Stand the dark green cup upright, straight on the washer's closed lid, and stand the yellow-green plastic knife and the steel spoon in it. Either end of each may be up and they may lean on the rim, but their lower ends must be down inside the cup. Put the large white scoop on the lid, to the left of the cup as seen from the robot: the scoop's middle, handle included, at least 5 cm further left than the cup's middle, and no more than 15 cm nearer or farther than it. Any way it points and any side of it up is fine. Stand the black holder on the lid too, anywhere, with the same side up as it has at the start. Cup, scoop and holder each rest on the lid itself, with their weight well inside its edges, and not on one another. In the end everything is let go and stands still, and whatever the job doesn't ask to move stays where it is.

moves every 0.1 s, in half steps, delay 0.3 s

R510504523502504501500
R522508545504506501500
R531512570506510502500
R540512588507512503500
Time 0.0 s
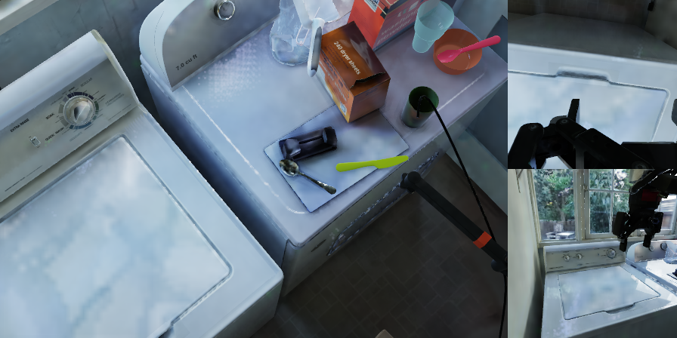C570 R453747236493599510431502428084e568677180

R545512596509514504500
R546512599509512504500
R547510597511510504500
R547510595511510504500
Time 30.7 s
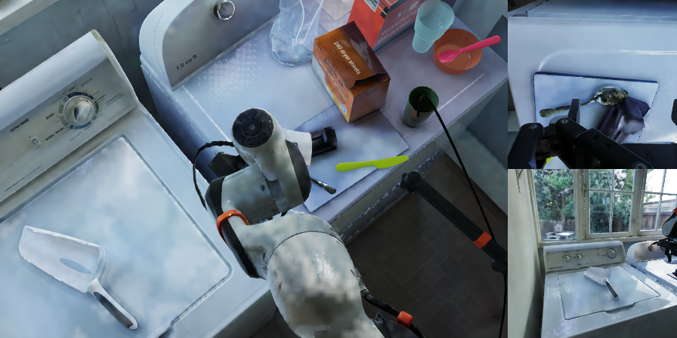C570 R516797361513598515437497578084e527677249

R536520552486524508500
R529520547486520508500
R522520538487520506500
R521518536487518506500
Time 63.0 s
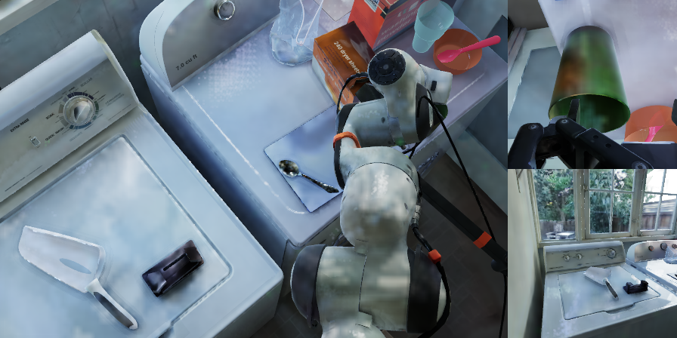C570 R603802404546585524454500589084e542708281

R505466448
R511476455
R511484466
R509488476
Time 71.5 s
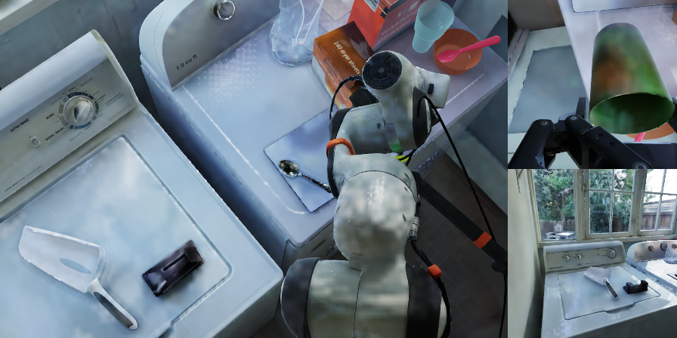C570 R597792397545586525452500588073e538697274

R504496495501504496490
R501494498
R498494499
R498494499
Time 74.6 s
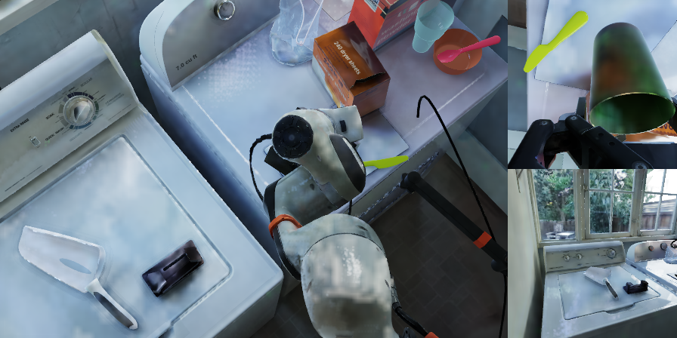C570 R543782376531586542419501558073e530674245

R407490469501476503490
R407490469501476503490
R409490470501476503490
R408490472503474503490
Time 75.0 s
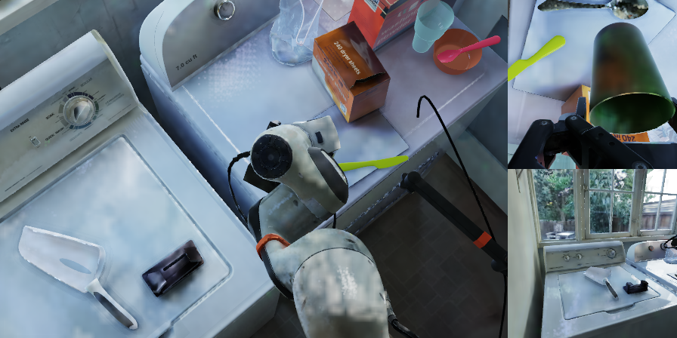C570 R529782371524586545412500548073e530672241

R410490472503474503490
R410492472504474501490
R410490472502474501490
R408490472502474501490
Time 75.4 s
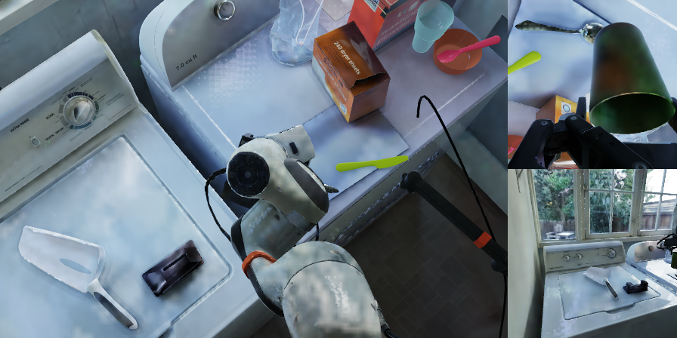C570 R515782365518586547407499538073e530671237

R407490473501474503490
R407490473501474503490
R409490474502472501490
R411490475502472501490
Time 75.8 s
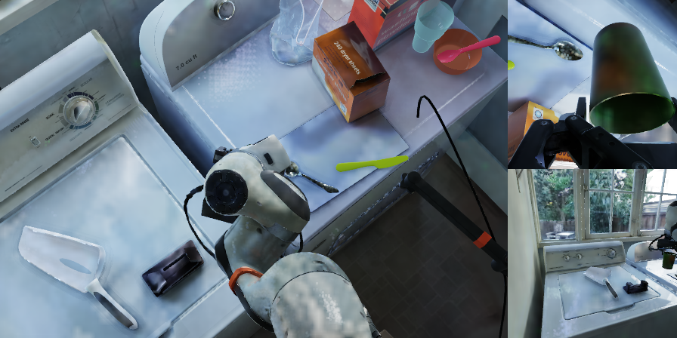C570 R500782359512586549403498525073e529670234

R409490474502472501490
R409492476502472501490
R409492476502472501490
R409494476502472501490
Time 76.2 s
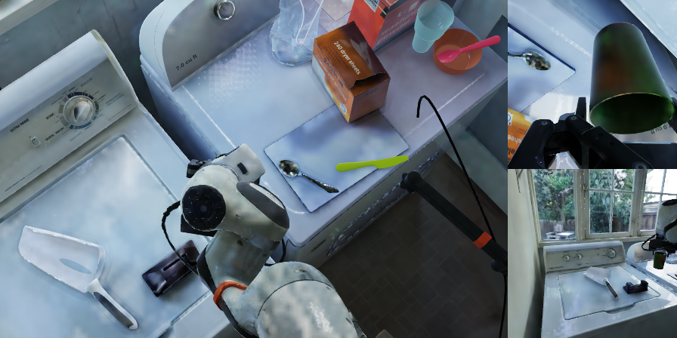C570 R488782355506586550401498515073e528670233

R409496476501472503490
R408500478501472503490
R408504478501472503490
R405510479501474503490
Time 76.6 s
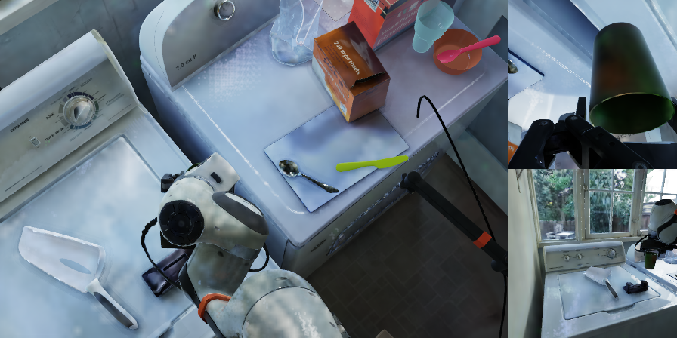C570 R474782350500586551400498503073e526670232

R403516480499474502490
R401524484499474502490
R401528486499472502490
R398530491501472503490
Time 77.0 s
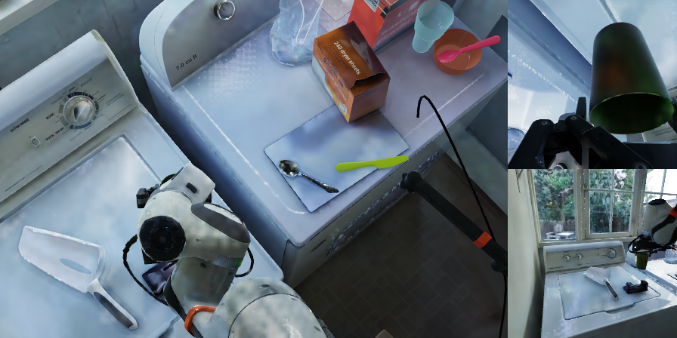C570 R461782344493586551400497491073e524670231

R399530496501472503490
R422524507501480503490
R441536514502486501490
R458546520502490501490
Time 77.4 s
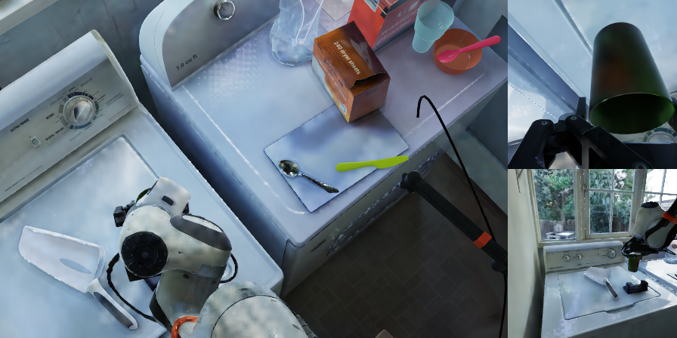C570 R449786337486586549402497478073e521671233

R464552523502492501490
R471552525
R476546529
R478538530
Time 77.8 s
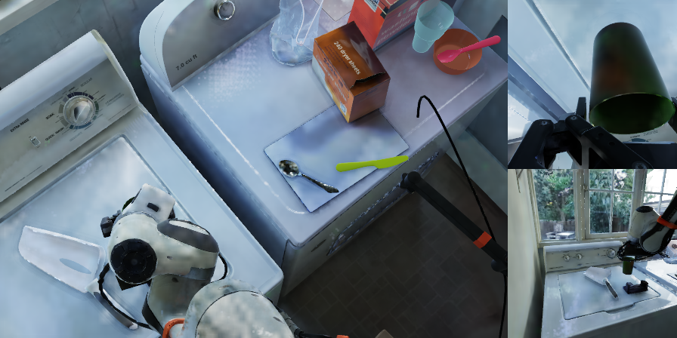C570 R442791335483586548404497471073e517673236

R480530529
R480520529
R481516527
R481516527
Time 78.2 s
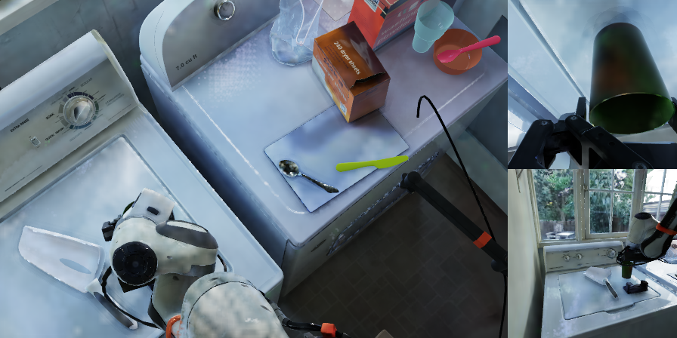C570 R441797334483587547405498470073e514675239

R482520525
R482522525
R482518525
R482512525
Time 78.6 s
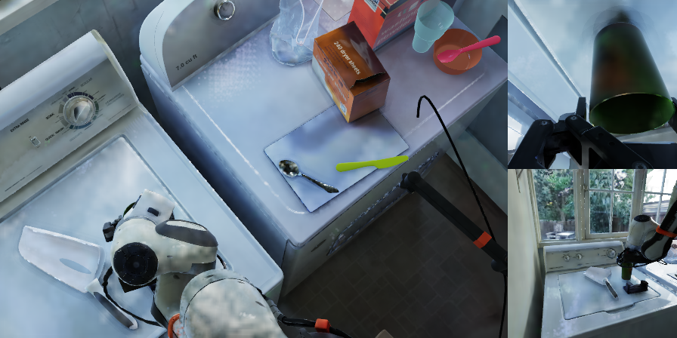C570 R441800335483586547405498470073e512676240

R482506525
R484504526
R485504522
R490506515
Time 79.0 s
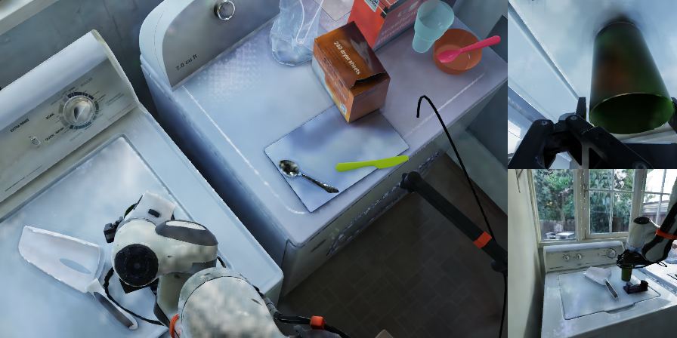C570 R441801335483586547405497470073e511677241

R495504509
hold
hold
R503500497
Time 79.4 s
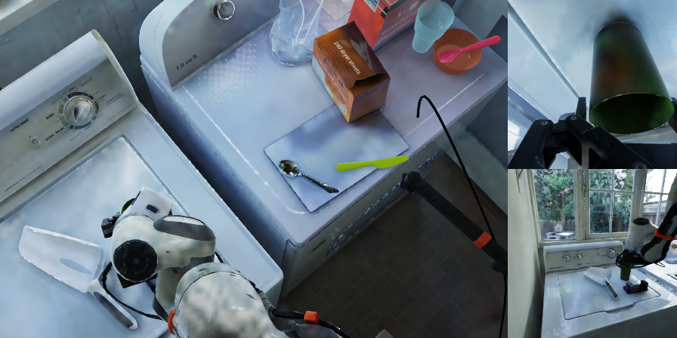C570 R439802338482586548405496470073e509678243

R504500495
R504500495
R504500495
R504500495
R504500495
R504500495
R504500495
R504500495
R504500495
R504500495
R504500495
R504500495
R504500495
R503500497
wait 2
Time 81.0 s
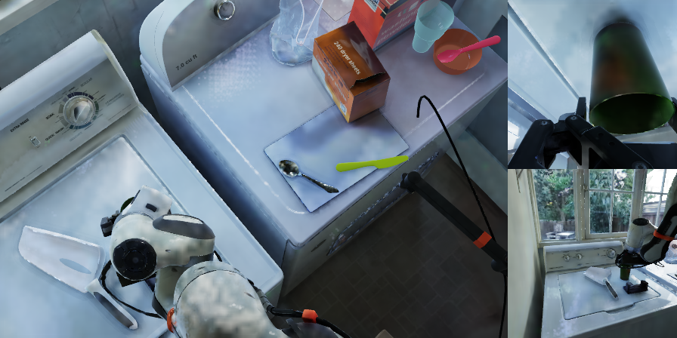C570 R438802338481586548405496470073e509679243

hold
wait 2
R499500502500500500514
R499500502500500500511
R499500502500500500511
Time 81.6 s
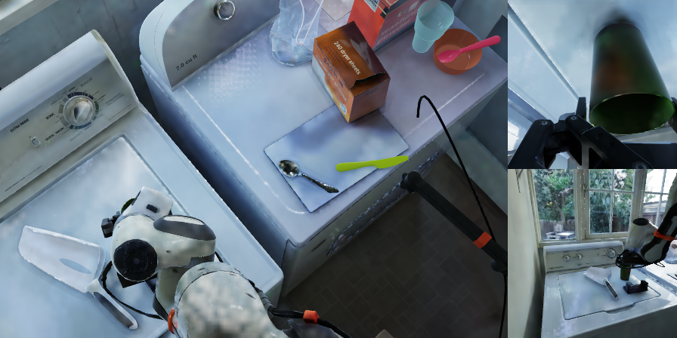C570 R439802338481586548405496470073e509678243

R499498502500500500506
R496494505
R496494505
R496494505
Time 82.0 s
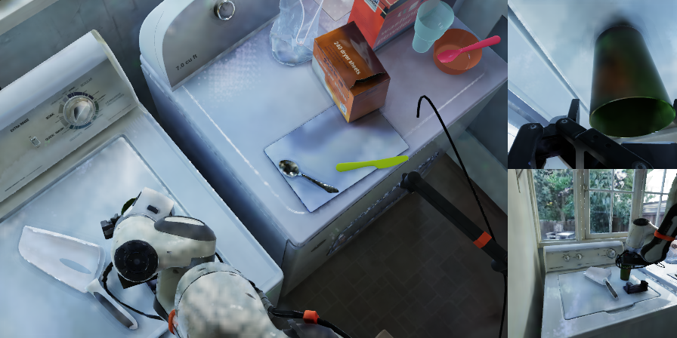C570 R439803337482586548405496470084e509678243

R496494505
R496494505
R496496505
R499498504
R504478489
R509458476
R518434464
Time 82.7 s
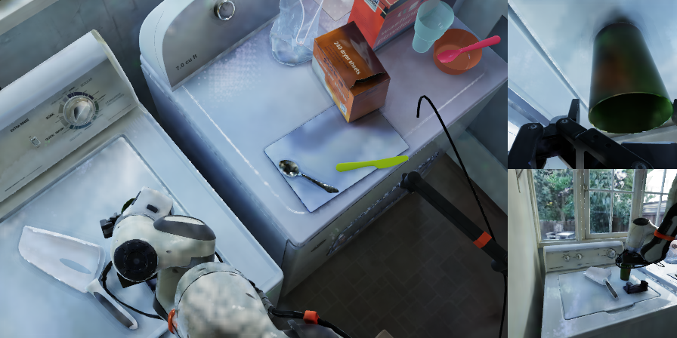C570 R439802338481586548405496470084e509678242

R527420452
R537416469498512499500
R543420488496524499500
R545430517496538500500
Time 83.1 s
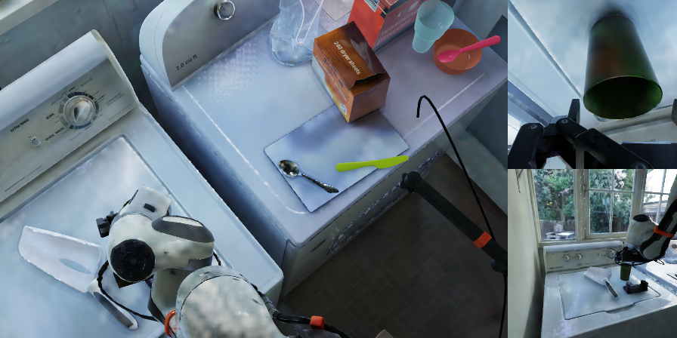C570 R438796337481585549405495471084e512676240

R543442540494544500500
R536448558495550502500
R529452571495554502500
R527454576497556503500
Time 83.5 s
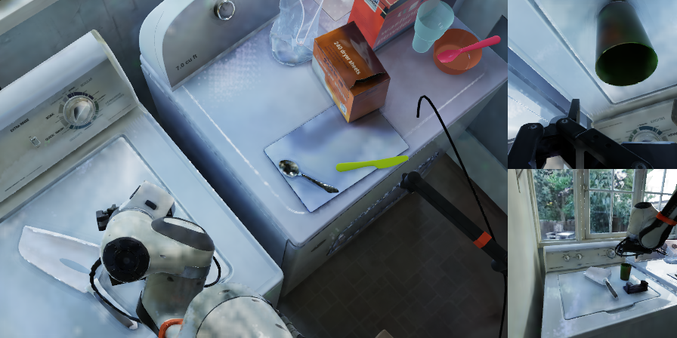C570 R443784337487586550402495482084e519671233

R525456580497556503500
R526462585496558505500
R529468588496558505500
R537476589497560503479
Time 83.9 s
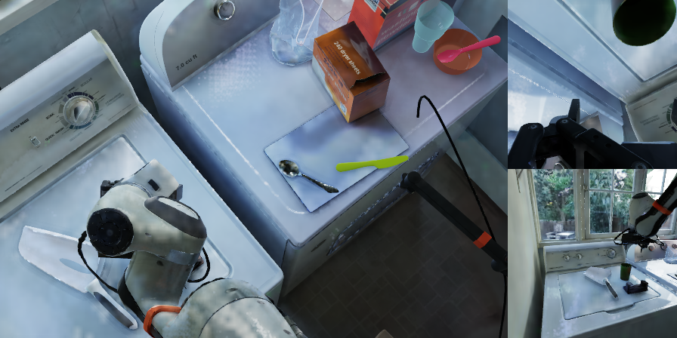C570 R449774345499587550400494508084e520671232

R541482588495560502479
R549490585495560502482
R554494584497560503492
R562502579497560501500
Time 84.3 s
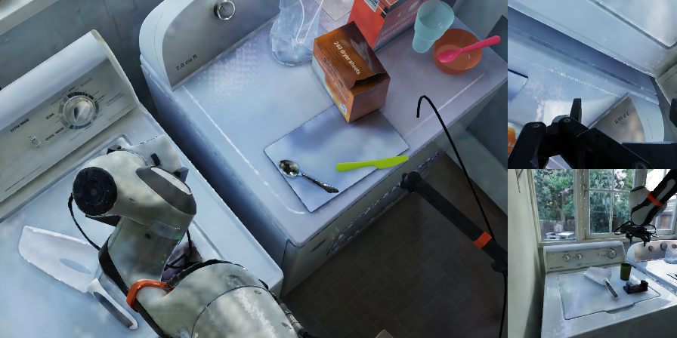C570 R455767355510588546407493535076e518673235

R568506575497560501500
R570514569497560501500
R574518564497560501500
R574526558497560501500
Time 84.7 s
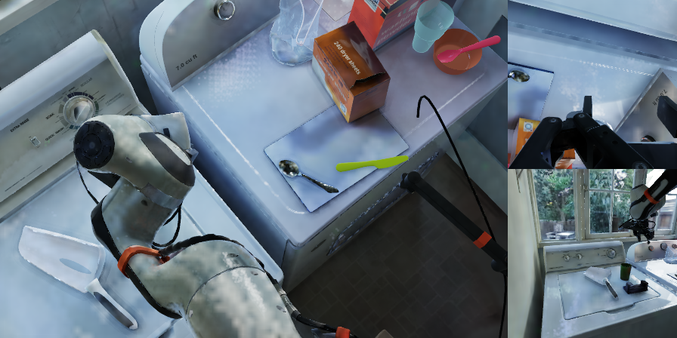C570 R465764365521589539420493560063e514676241

R575532552497560501500
R572540542497560501500
R569548537497560501500
R567556527498560499500
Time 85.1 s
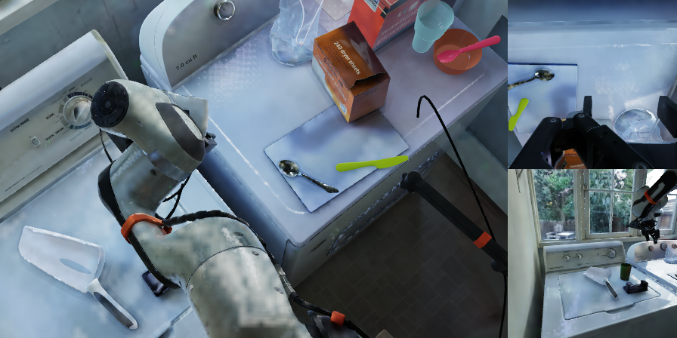C570 R478765371530591529441494580063e512680247

R565564520500562500500
R563572513500560500500
R562576506498560499500
R561578502498558499500
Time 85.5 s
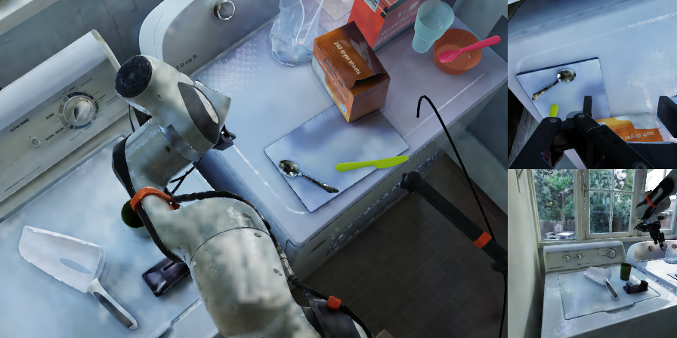C570 R490771374535592517466495594063e511684253

R561576502498558499500
R561576502498558499500
R559574501498558499500
R543556506501542498500
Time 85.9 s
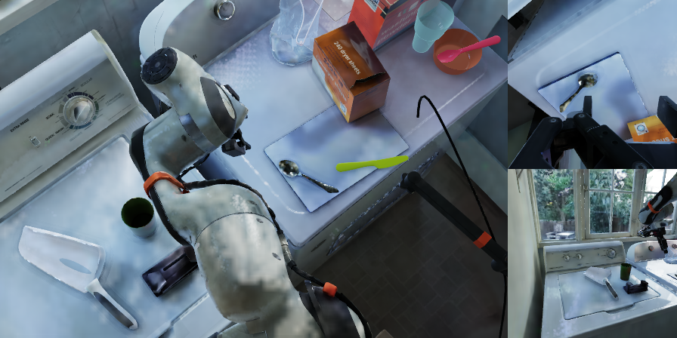C570 R500781373537593505493497600063e510688258

R538550506501538498500
R533546504501536498500
R531542503501534498500
R528536506499530497500
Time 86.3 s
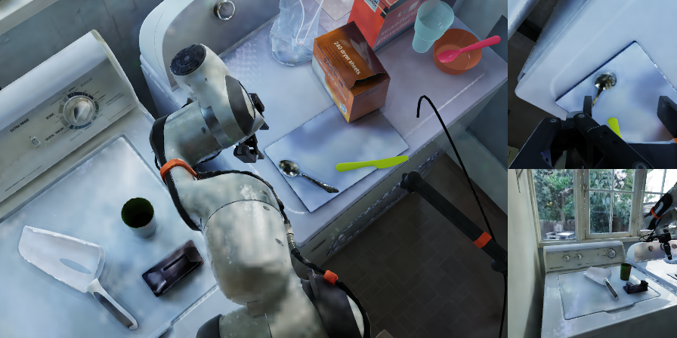C570 R508790371536593494517499598063e510692263

R525532507500526496500
R521528508500522496500
R518526509501520496500
R516524508501518496500
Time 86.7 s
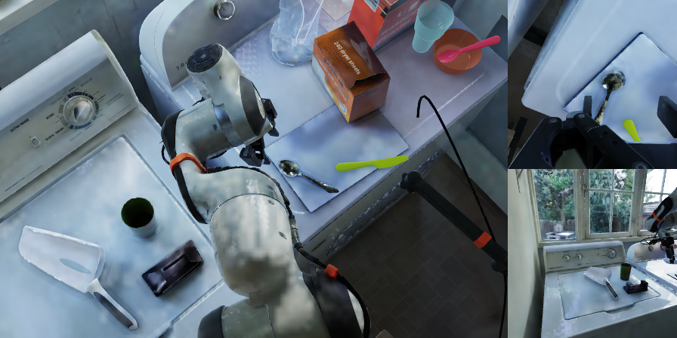C570 R513796370534593488531500595063e511694265

R516524508501518496500
R516522508501518496500
R516522508501516498500
R514518509501514496500
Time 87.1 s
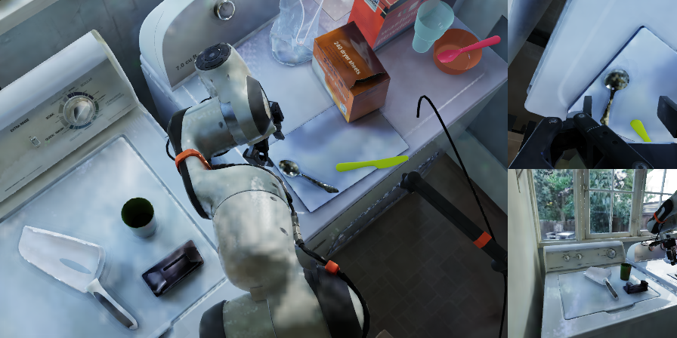C570 R515798369533593485538501593063e511696267

R509514510501510496500
R507510511501508496500
R503510510501506496500
R502508511501506496500
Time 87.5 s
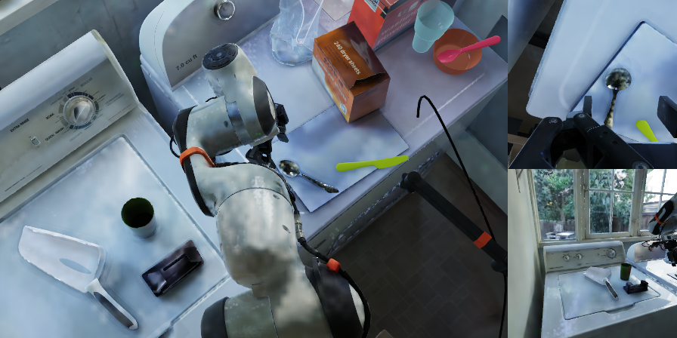C570 R517800369532593484542501591063e511697268

R505508510501506496500
R503508510500506496500
R503506508
R500504504
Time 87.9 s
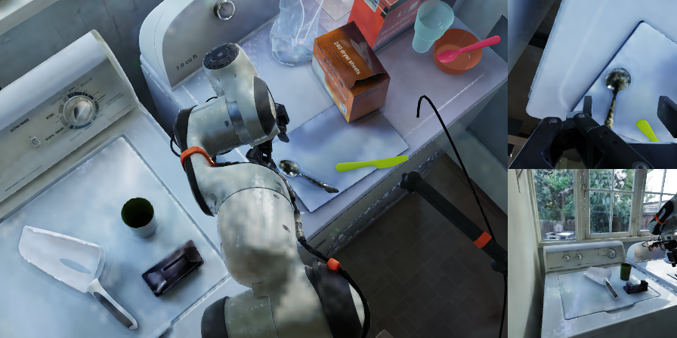C570 R517801369532593484544501590063e511697268

hold
hold
R499496497
R499496497
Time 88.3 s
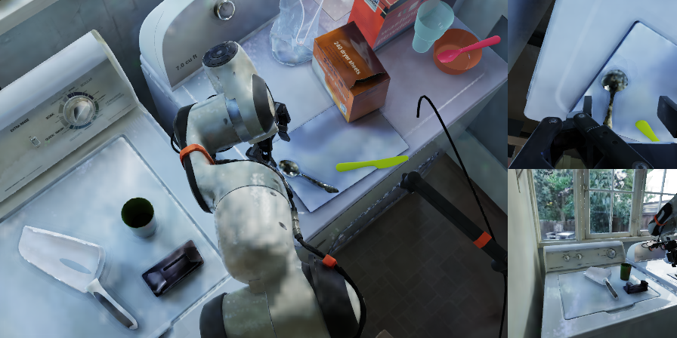C570 R518802370533593483546500589063e511699270

R499498497
R500498496
hold
hold
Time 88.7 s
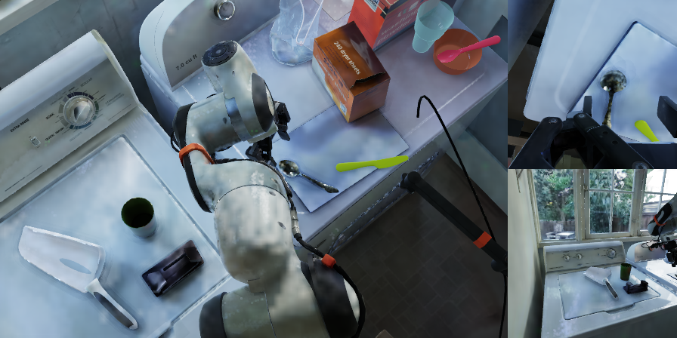C570 R518802371534592482546500589063e511700270

hold
hold
hold
hold
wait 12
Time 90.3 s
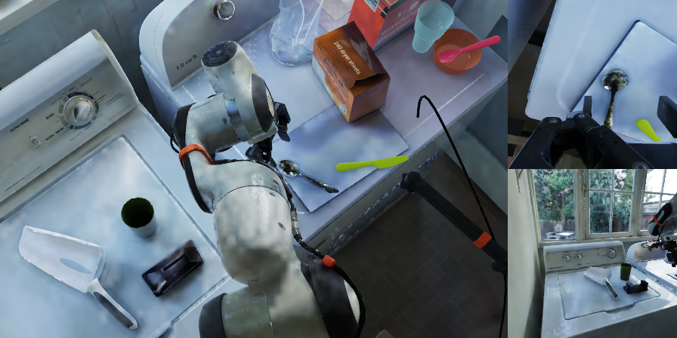C570 R518801370534593482546500589063e511699269

R511522500
R520540499
R527558495
R531566497
R528562500
R524556505
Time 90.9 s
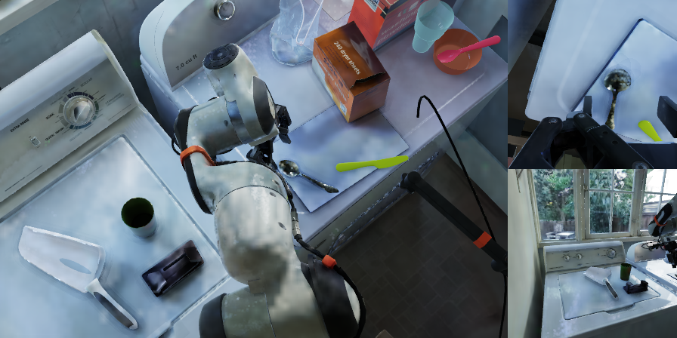C570 R518804369534592482546501589063e511699269

R519548507
R515542510
R513536511
R511534511
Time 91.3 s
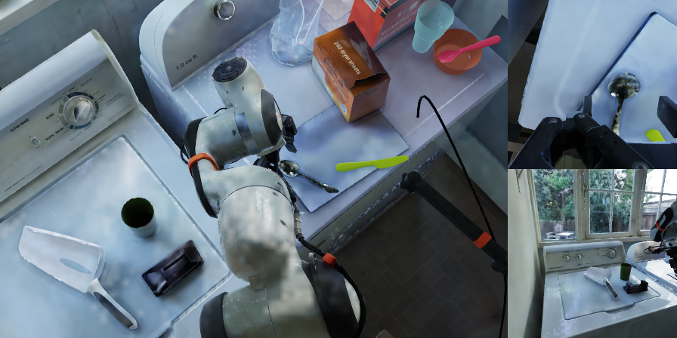C570 R522811367534592482546501589063e511699270

R510532512
R510532512
R510532512
R510530512
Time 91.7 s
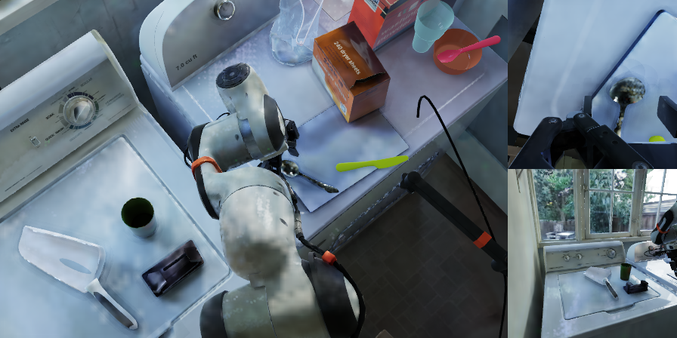C570 R523815366534592482546501589063e511700270

R508524514
R505520515
R504516517
R504516517
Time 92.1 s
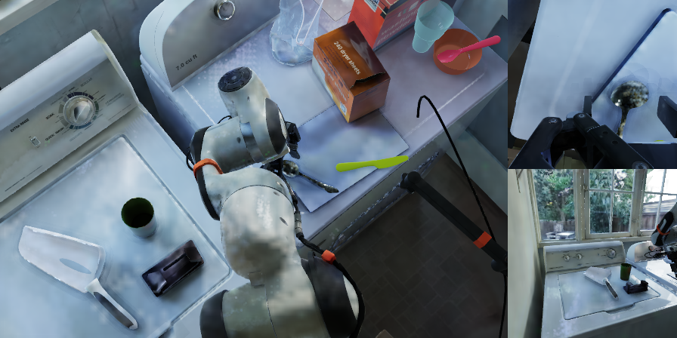C570 R524817365534592482546500589063e511700271

R504516517
R503514514
R502510511
R498504510
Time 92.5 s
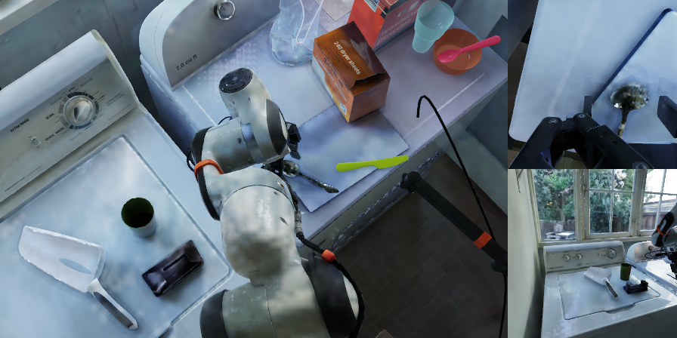C570 R525818366534592482546500589063e511701271

R496500509
R496498505
R497498501
hold
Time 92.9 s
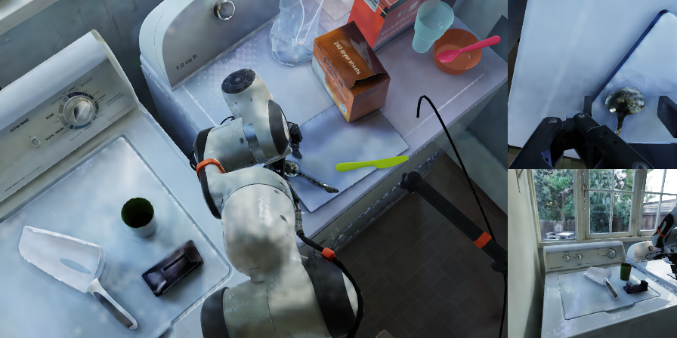C570 R525820367534593483546500589063e511702272

R500498496
R500498496
R500498496
R500498496
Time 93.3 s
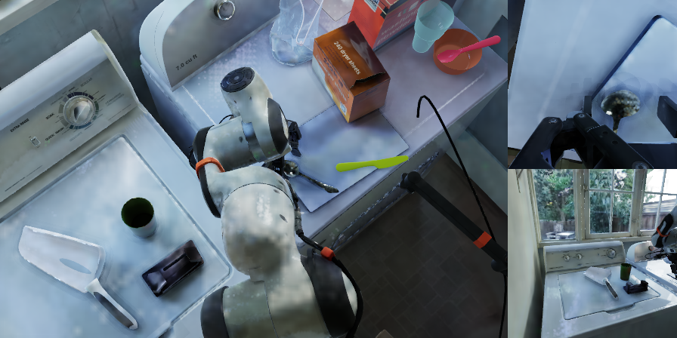C570 R525820368534593483545500589063e511703272

R500498496
R500498496
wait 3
R500498500500502500460
R500498500500502500460
R500498500502502501460
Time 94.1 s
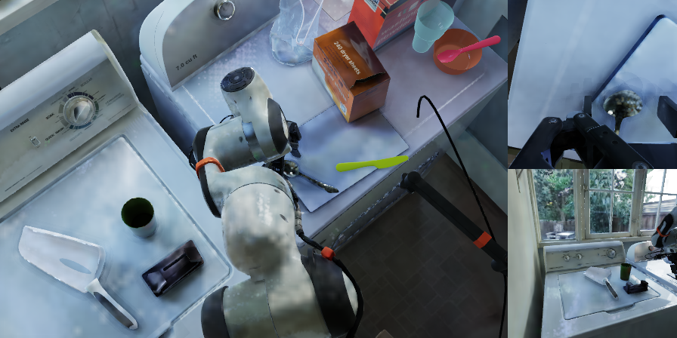C570 R525820367534593482546500589063e511703272

R500500500502502501460
R500500500502502501460
R501500498502502501465
R501500498502502501465
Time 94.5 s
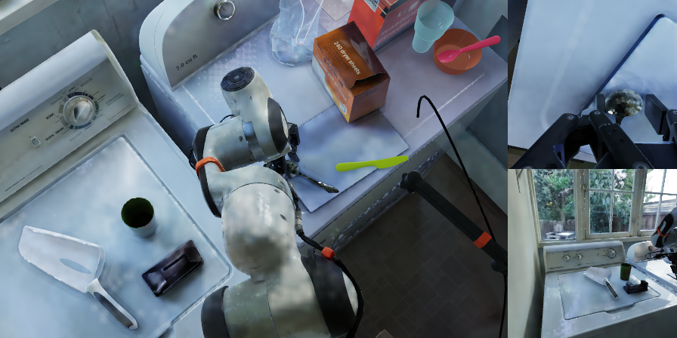C570 R525819367533593482546500589035e511703272

R501500498502502501465
hold
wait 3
R499478497
R499458497
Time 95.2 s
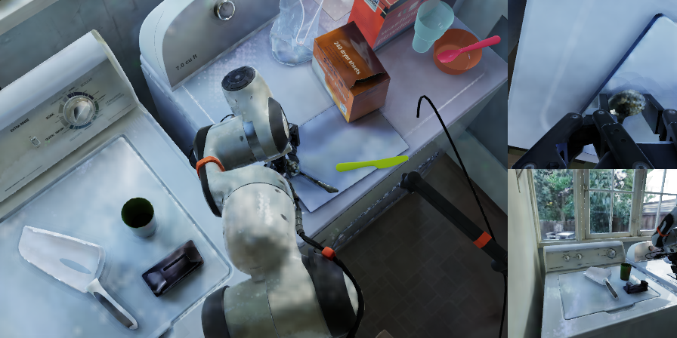C570 R525819368533593482546500589035e511703272

R497436497
R498422493
R502416488
R506414485495498496490
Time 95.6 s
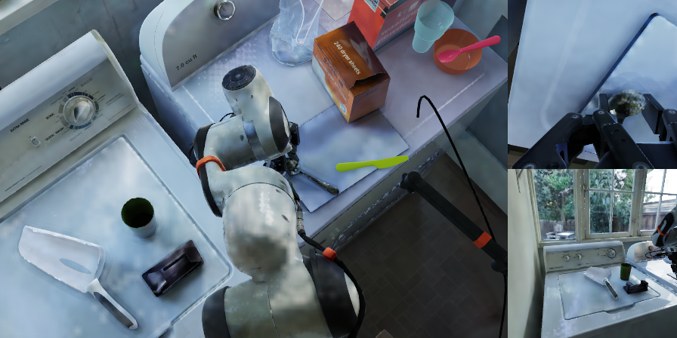C570 R525817368532593483547500588035e511701272

R508438486496496494490
R509460488496496494490
R510480491497494492490
R512492490495494492490
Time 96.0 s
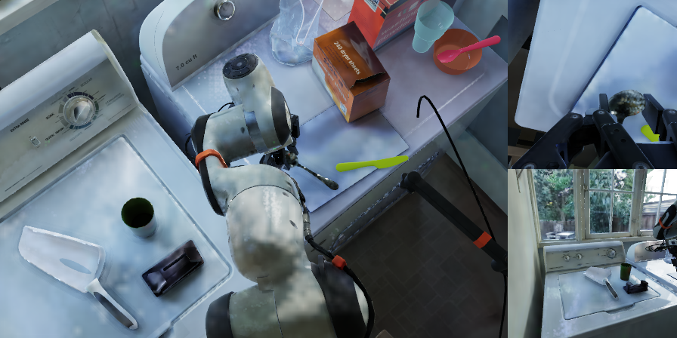C570 R523807368530594484548500588035e513697269

R512496490495494492490
R512494492495494492490
R508494495496494494490
R505494498497496497490
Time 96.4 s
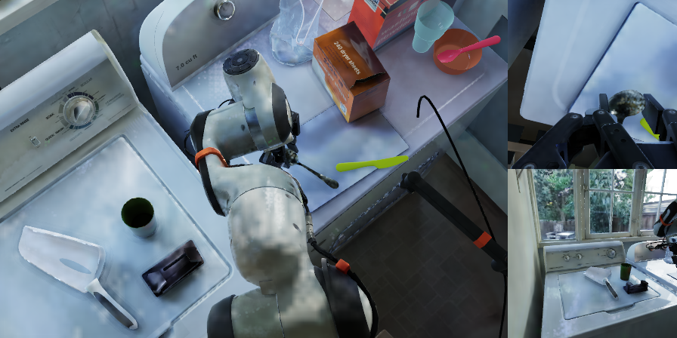C570 R524804368530594483548500588035e513695267

R504498501
R503498503
R503500503
hold
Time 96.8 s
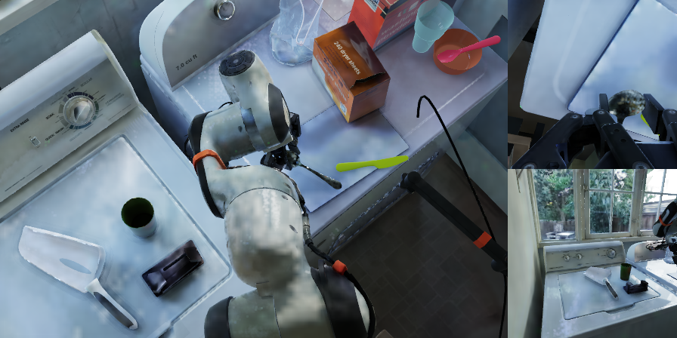C570 R524803367533593483547500588035e513695267

hold
R499502504
R499502504
R499502504
